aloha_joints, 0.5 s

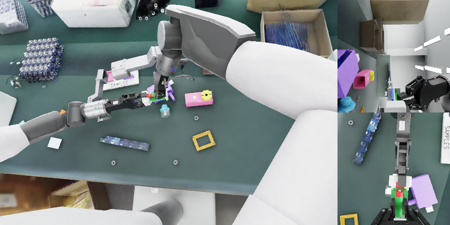R joints 92 33 -106 -83 40 26 60, 428 -36 151, -11 37 -92, 98 21 -3, 14. L joints -51 45 94 -76 -132 30 -44, 420 13 130, 20 -98 1, 0 1 100, 40. Camera 152 -204 737, 33 19 -92, 6 -98 -18
[-0.890, 0.788, 1.643, -1.327, -2.301, 0.524, -0.773, 0.57, 1.606, 0.576, -1.858, -1.453, 0.705, 0.458, 1.043, 0.19]

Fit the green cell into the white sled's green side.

[-0.890, 0.788, 1.643, -1.327, -2.301, 0.524, -0.772, 0.39, 1.653, 0.500, -1.897, -1.467, 0.660, 0.580, 1.043, 0.00]
